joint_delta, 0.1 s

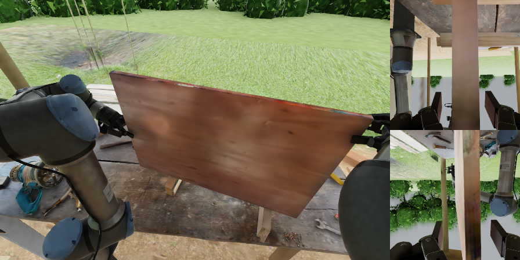R joints -131 -97 -69 -173 146 17, 303 -452 548, 15 97 -21, -99 15 -1, 58. L joints -53 -97 -98 -139 50 -19, 418 244 315, -15 -93 -34, 99 -16 -1, 53. Camera -113 -142 844, 74 16 -65, 22 -98 0

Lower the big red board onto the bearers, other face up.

R500503497501500500501 L503498519462496516499
